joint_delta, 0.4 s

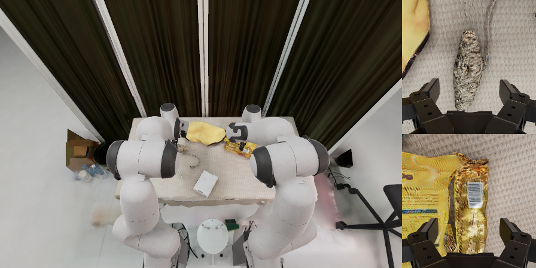R joints 19 16 -14 -129 6 145 67, 538 -202 102, 0 0 -100, -93 37 0, 70. L joints -17 18 13 -126 -9 144 54, 556 205 102, 1 -2 -100, -99 12 -1, 70. Camera -115 26 1169, 56 2 -82, 1 -100 -2

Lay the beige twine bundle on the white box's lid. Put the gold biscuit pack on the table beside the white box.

R499500497504500493498500 L503526503522515492492501
